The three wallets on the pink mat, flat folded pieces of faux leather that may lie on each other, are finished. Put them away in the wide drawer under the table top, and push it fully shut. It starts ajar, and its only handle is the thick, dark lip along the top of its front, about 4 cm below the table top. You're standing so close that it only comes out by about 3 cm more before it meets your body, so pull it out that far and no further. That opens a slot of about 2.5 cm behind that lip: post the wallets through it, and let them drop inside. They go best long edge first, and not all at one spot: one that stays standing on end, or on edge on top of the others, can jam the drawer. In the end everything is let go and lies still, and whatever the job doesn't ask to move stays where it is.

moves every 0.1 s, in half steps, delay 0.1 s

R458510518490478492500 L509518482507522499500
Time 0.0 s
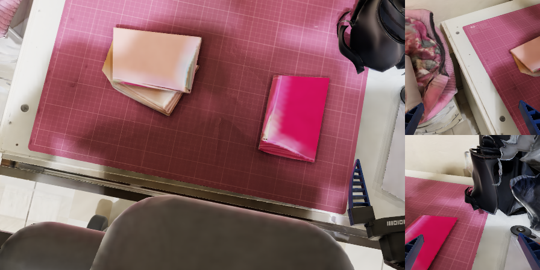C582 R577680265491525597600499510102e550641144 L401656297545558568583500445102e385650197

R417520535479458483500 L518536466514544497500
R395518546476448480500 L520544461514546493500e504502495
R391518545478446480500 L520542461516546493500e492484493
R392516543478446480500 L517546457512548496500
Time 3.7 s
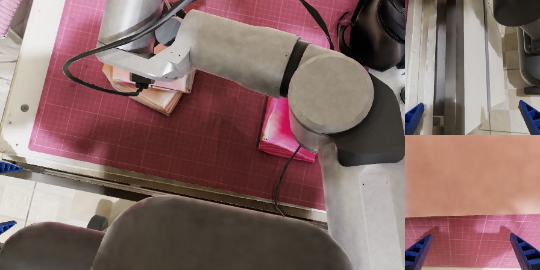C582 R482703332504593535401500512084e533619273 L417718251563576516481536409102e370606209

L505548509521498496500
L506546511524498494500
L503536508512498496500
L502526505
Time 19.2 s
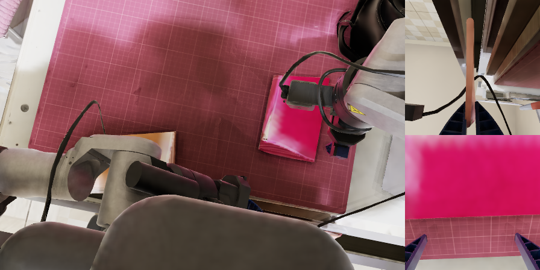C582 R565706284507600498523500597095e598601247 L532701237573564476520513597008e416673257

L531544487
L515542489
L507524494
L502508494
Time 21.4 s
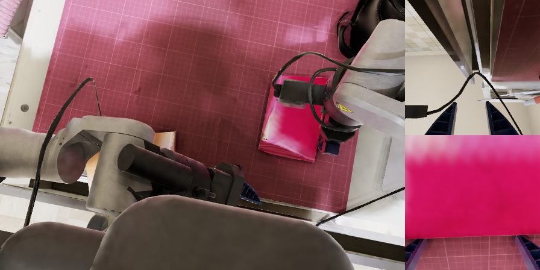C582 R562712286507600498523500597095e596605251 L524696244573565477530499595031e410665262

R468498504499522497500e484518517 L395492561535500473500
R452500507499528497500 L401500538541498478500
R447500509500530496500 L408498525551494482500
R443498518500522496500 L410494498549492481500
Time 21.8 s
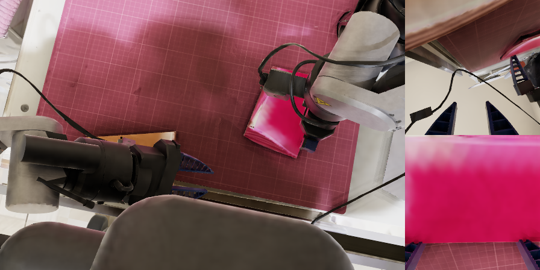C582 R555712286509600496540500591095e591608256 L504693256585553496527463589031e381645251

R445498523498518495500 L409496491545490479500
R445498530498512495500 L408500476542488482500
R446498532498504495500 L408508472542486487500
R447498535498498495500 L414522467544480492500
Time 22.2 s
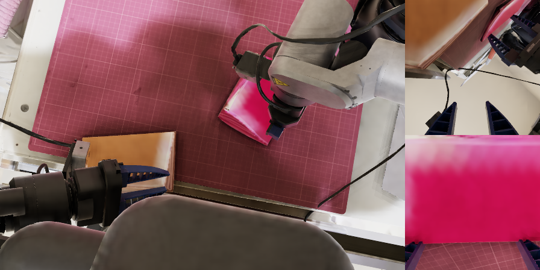C582 R544712291512599492551500586095e580610264 L486690255591536519513429569031e369629230

R446500537500492496500e427492535 L418536469547474495500
R446500538499484497500e427488531 L426546470544468498500
R500500500500500500500 L500500500500500500500
R500500500500500500500 L500500500500500500500
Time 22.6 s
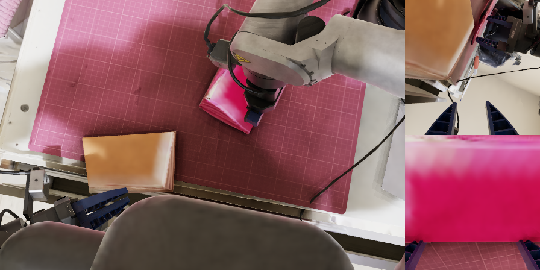C582 R535711296514599491547501588095e569611270 L472696250588524541502412547031e371628208

R514500497495496496500 L488492502520494497500
R495500502 L487518490501494503500
hold
hold
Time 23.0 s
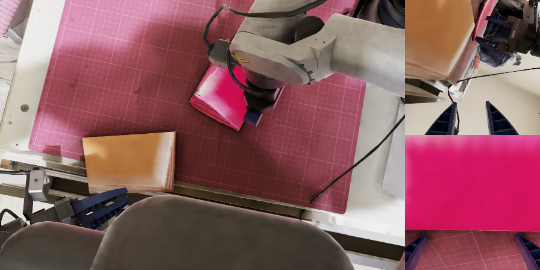C582 R535711296515598490546502589095e569610270 L471696250588522543501410543031e372629207

hold
R494498509508504507500 L481514493511488500500
R487498516513508516500 L464530483523478501500
R493498508509506510500 L446550478533470505500
L438556482541466506500
L437560490542464508500
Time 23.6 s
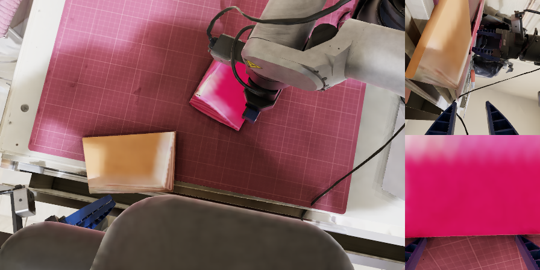C582 R534711297508600496549500587095e573609268 L463702247578512561497403522031e379636195

L442558498541464510500
L470534501523480507500
L496514500504496501500
L499500502
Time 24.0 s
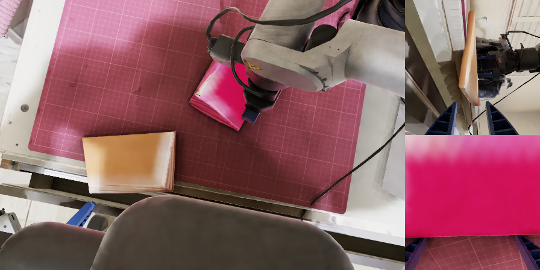C582 R533711297508600496549500587095e573609268 L454711246565500576500400500031e392648186

Le507500492
Le507500492
hold
hold
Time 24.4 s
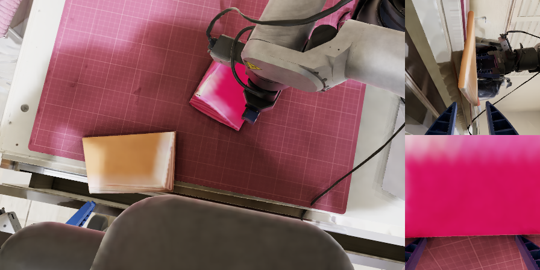C582 R534711297508600496549500587095e573609268 L454711246565500576500400500031e392648186

hold
hold
L518500520
L534500539
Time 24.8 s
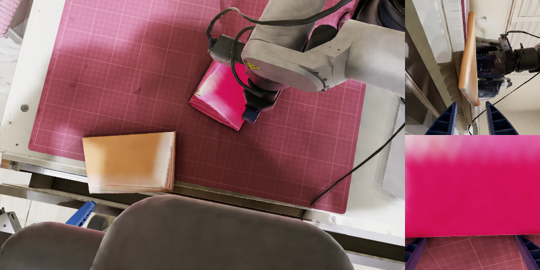C582 R534711297508600496549500587095e573609268 L454711247565500576500400500031e392648186

L536494545503498499495
L532496539503498499495
L524498527
L514498519
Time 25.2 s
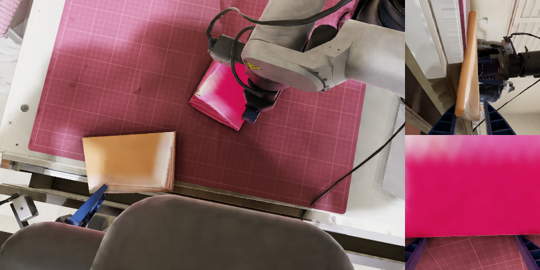C582 R534711297508600496549500587095e573609268 L461711254565500576500400500027e394651186

L507498509500500500474
L502498505500500500474
L499498502500500500489
L498500499500500500493
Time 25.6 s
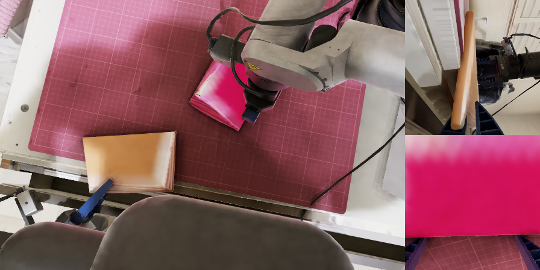C582 R534711297508600496549500587095e573609268 L463711256565500576500400500009e394652187

L498502499500500500493
L498502499500500500493
L499490497
L499476493
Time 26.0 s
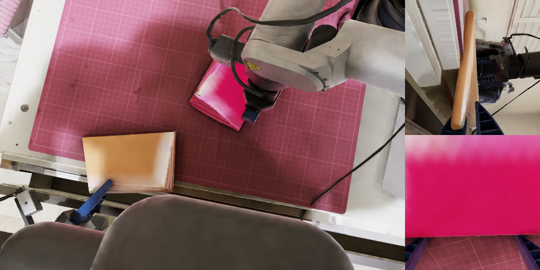C582 R534711297508600496549500587095e573609268 L462710256565500576500400500009e394651187

L496466483
L493464474
L495478481
L499492493e504492489
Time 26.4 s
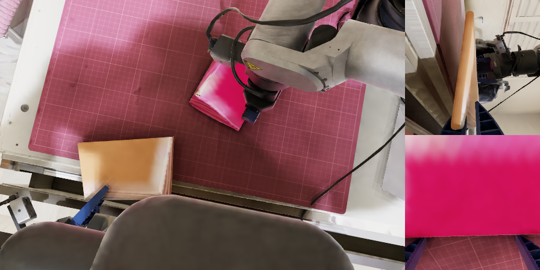C582 R534711297508600496549500587095e573609268 L462705253565500576500400500009e392646184

Le507498492
hold
hold
hold
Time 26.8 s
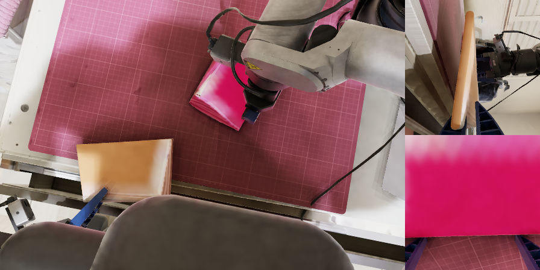C582 R534711297508600496549500587095e573609268 L461704252565500576500400500009e391643183

L502486479478510502493
L500474457454520501493
L499466450445522502493
L501464455447522502493
L506468468445518502493
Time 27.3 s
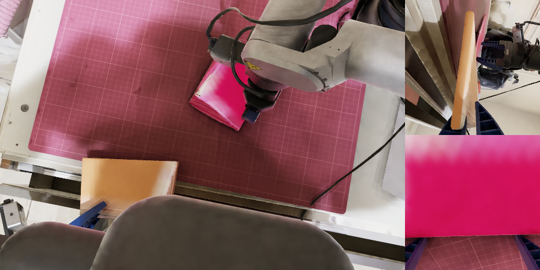C582 R534711297508600496549500587095e573609268 L462699245574523563503405532009e380626188

L512476477444514501493
L517492485444512499493
L522510489445512502493
L525522497445510502493e477502579
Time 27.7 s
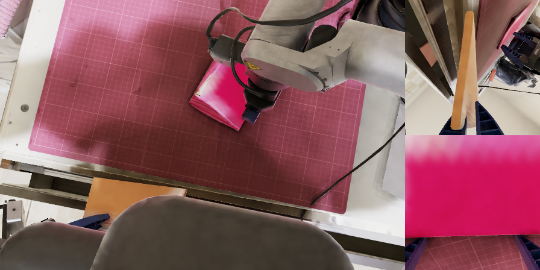C582 R534711297508600496549500587095e573609268 L464697240579546540508428568009e371612204

L526528504445508502493
L527524513454506503493
L530518516457504504493
L535512521461502506493
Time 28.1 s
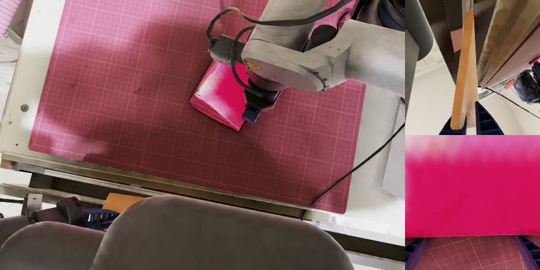C582 R534711297508600496549500587095e573609268 L469703240579560515512462592009e367615222

L536508523465502505493
L540500523465504505493
L540496523465504507493
L545478527463510511493
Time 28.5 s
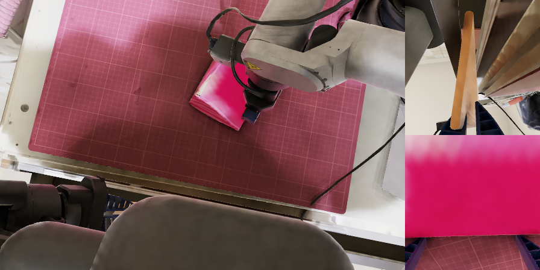C582 R534711297508600496549500587095e573609268 L476705243575566495514492599009e369624238

L547468528460514514493e539540602
L549494518476510506493e539556570
L543530505493504501493
L527542492
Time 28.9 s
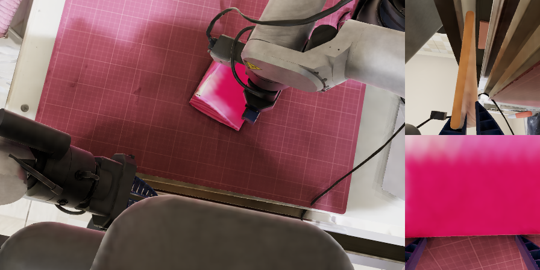C582 R534711297508600496549500587095e573609268 L485704246569567475520516597009e375634252

L517538496
L505522498
L501508498
L500502500500500500524
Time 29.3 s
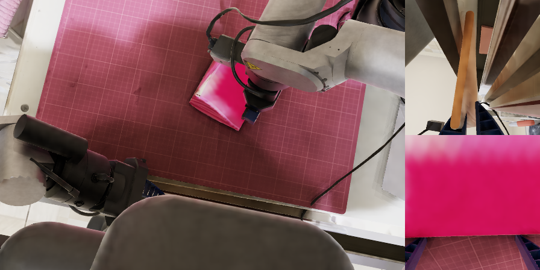C582 R534711297508600496549500587095e573609268 L488709245569567474520517597009e378641252

L500502500500500500524
L499502502500500500516
hold
hold
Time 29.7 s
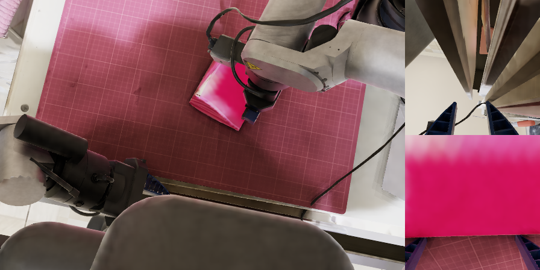C582 R534711297508600496549500587095e573609268 L488710245569567474520517596031e378641252

hold
hold
hold
hold
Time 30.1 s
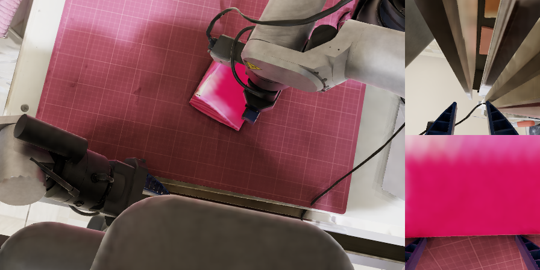C582 R534711297508600496549500587095e572609268 L488710245569567474520517596031e378640252

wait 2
R484500513498492499500 L466484493510498491500
R468500526497482501500 L433470484521496485500
R450498534499472502500 L424480480534496490500
R445500536502464501500 L437488485547498491500
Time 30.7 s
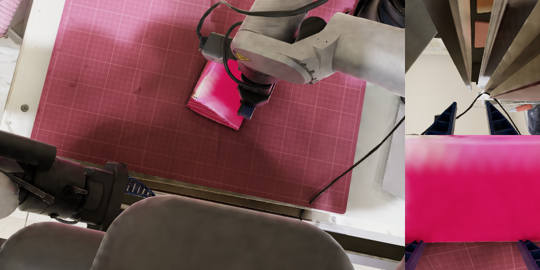C582 R530711301508600496540501592095e568610270 L480706244575564484519502598031e372629246

R436500535502458501500 L453492488550500488500
R438498531500456500500 L463496489550500488500
R436498526500456500500 L465506490551496490500
R435498521502456501500 L465514490551492490500
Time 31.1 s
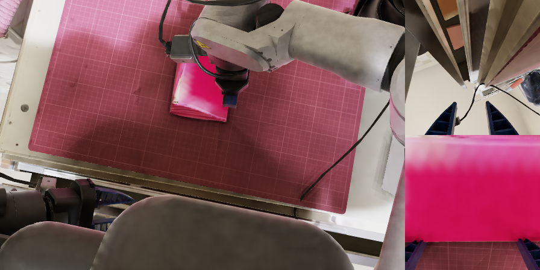C582 R517711307509600498509501600095e556612273 L472704244581558509518460590031e368618234

R436498515502454501500e441496507 L467522491549486496500
R435498511500452500500e445494504 L470526490549482501500
R439498506501452498500 L474522494549476502500
R440500499500454500500 L479522494548474504500
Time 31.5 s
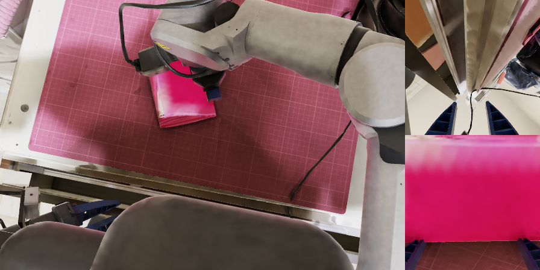C582 R504711310509600502474501596095e545613274 L466707243580545539508427568031e370623213

R440500493499454502500 L484516496548472504500
R442498489502454501500 L489512496549474502500
R442498483502452501500 L493510497549476502500
R443500477499452502500 L496510499548476504500
